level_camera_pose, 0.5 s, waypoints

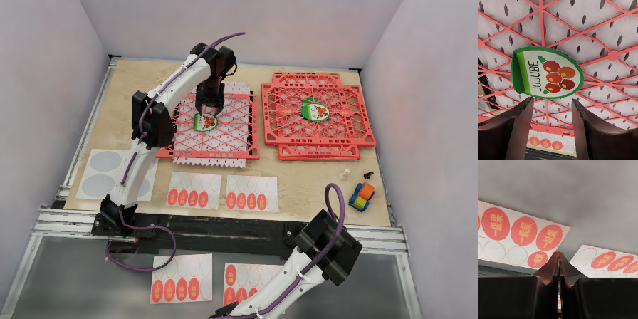R -12 809 -39, 0 100 1, -93 0 -36, 0. L -94 768 587, -13 98 16, 99 13 -1, 44. Camera 867, 2 89 46, 100 -2 0
R497702240500600501407500464000 L476692397487598516599513499044

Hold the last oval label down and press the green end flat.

L474692397485598515599515501044
